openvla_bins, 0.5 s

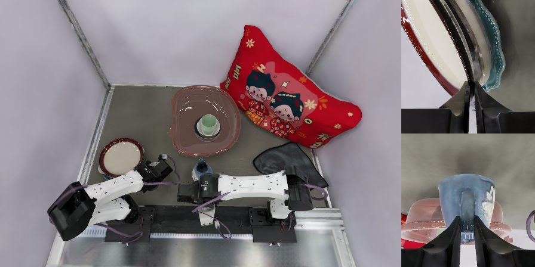R 14 205 847, -1 24 97, -99 13 -4, 15. L -308 176 941, -50 -18 85, 39 83 41, 5. Camera 977, 2 -50 -87

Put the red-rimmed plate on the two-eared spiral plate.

122 128 127 128 123 120 0 128 127 128 128 128 127 0
